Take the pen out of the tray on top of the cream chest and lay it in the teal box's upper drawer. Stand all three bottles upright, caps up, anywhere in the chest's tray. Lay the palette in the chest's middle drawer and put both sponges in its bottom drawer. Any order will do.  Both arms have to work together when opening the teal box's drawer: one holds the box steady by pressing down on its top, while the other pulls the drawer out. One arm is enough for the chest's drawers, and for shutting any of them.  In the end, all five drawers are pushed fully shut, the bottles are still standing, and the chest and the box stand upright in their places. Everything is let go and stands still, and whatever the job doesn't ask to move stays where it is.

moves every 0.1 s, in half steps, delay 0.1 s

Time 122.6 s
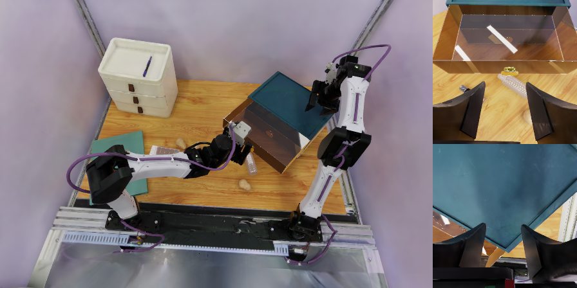C559 R603684399486592536596521483061 L530690364565532569573499431062

R466426416513480525522 L437496543495488511478
R466436416512482526511 L441476543498490506478
R467436403512482529500 L435454553501488503483
R473432421515486524500 L446448546503490499500
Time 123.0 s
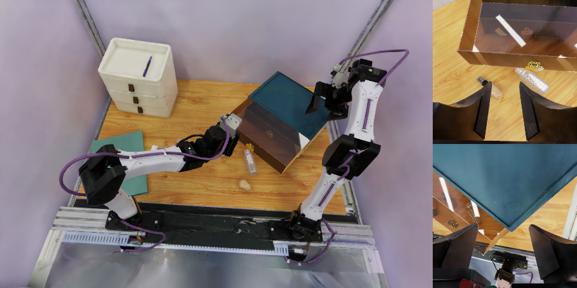C559 R601678388474589537594532490085 L520691371557540572578501437041

R468426420519488522500 L449448543504490500500
R465428418521488523500 L447456542503492502500
R461430409520488527500 L436456551502490504500
R467436422520490525500 L445460545502490504500
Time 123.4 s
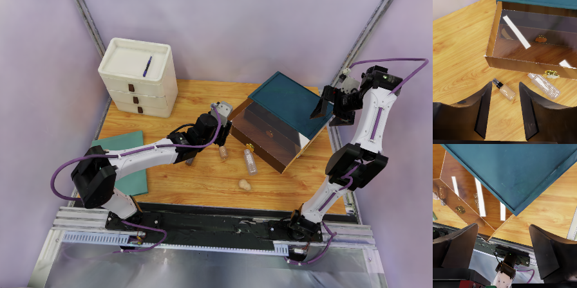C559 R600671378465584542591540495085 L511685378552540576582501443040

R468446446517490518500 L446456544503490502500
R466462468510490514500 L447456542502490504500
R467474481507492512500 L437454550501490503500
R471478482505494510500 L443458544502490501500
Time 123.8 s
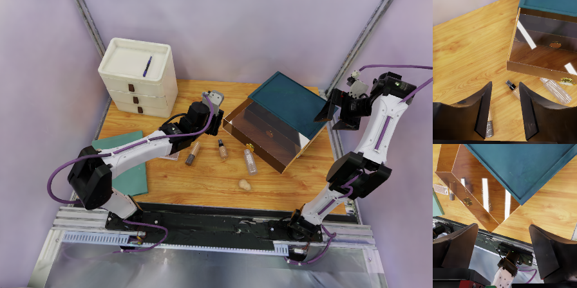C559 R599666372460579546589545499085 L503681386546542579586502449040

R473478483505494508500 L444458542502490501500
R475478484505494508500 L446462539501492503500
R479478484506496506500 L438454548502490504500
R483480486505496503500 L447460545502492504500
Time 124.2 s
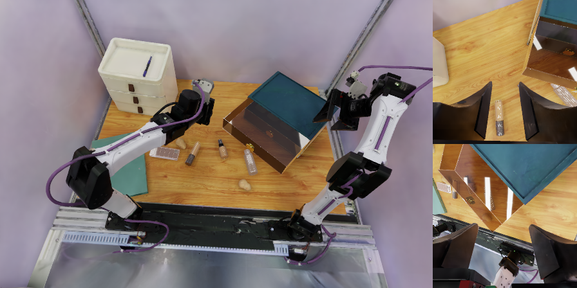C559 R598666371458578546588548500085 L494675393540543581590501456040

R489486491 L447468545501492506500
R495496497 L449476543498492506500
R501504503 L440476552496490507500
R504506505 L451486547497492505500
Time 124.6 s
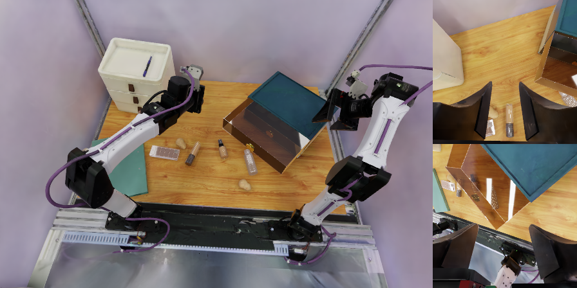C559 R596663369456576547587549503085 L485668400534542584593502462040

R504506505 L451490547496492507500
R504506505 L451492547494494506500
R504506505 L443482556494492506500
R504506505 L450484548497492505500
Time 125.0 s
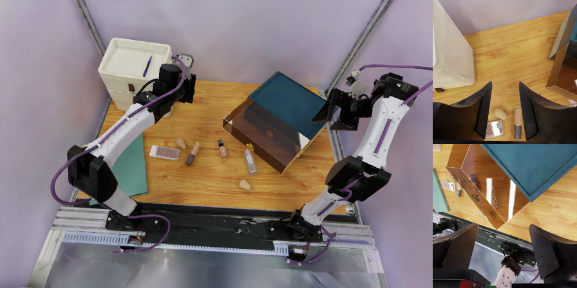C559 R596663369456576547587549503085 L476664408528543586595502468040

R504506505 L452486545496494507500
R505506503 L452488545494494506500
R505504503 L443482556494494506500
R503502502 L448490547495494504500
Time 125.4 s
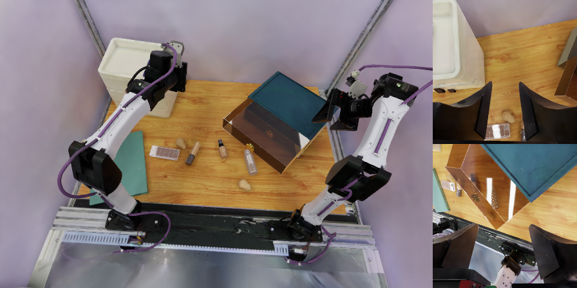C559 R596663370456577547587549503085 L468658415523544587597502474040

L449492546494494506500
L452492545492496505500
L443482556495494504500
L448490547495494504500
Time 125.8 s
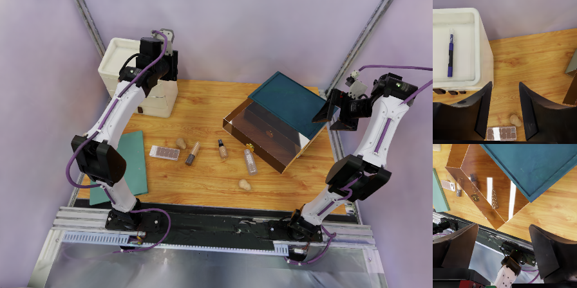C559 R596664370456577546587549502085 L460654423518545587598502479040

L445502545492496505500
L448506547492498505500
L440504559492498505500
L445510548492498505500
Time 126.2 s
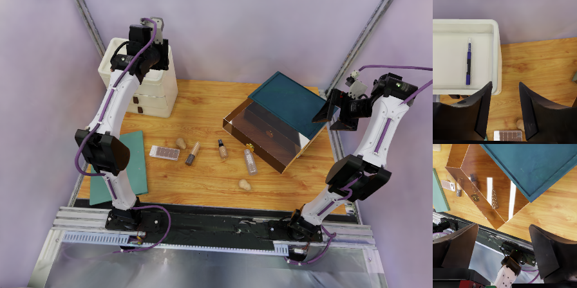C559 R596664370456577546587549502085 L451650430514546588599501484040

L446528546491498503500
L452546545491502503500
L448550552492502502500
L452546548494502501500
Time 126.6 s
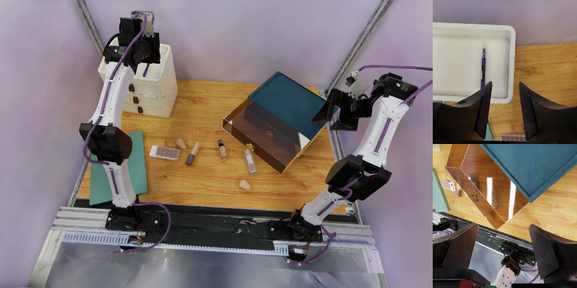C559 R596664370456577546587549502085 L442651437511548587599501487040

L458544542
L471536534498504503500
L478528534
L478524534501504503500
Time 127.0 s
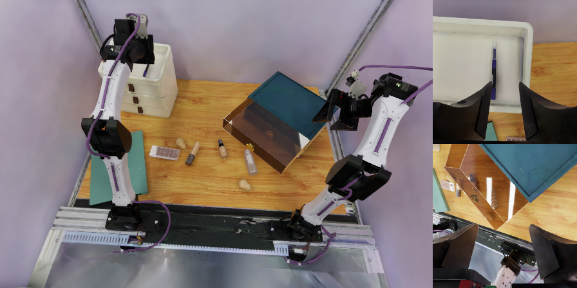C559 R596664370456577546587549502085 L435658442510552585599500489040

L478524531
L480522527
L483522522
L486518522
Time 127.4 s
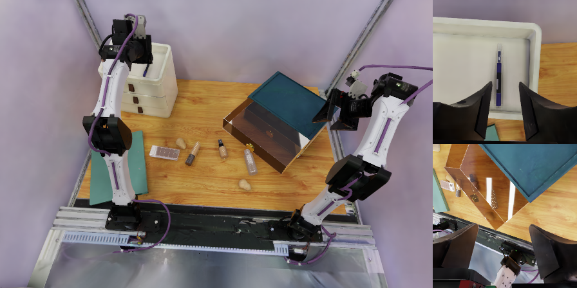C559 R596664370456577547587548502085 L433660445510552585599500489040

L487520525
L484522528
L485516526
L489508524
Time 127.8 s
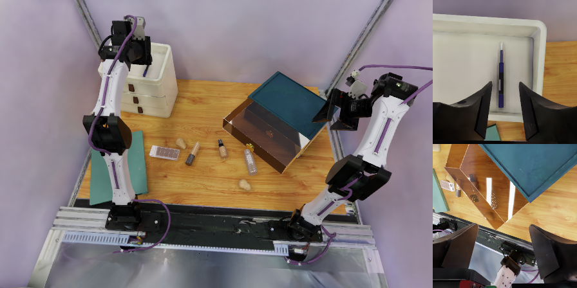C559 R596664370456577547587548502085 L431663446510554584599500488040

L493500522506502502500
L495496518508502503500
L495498518506502502500
L495504516
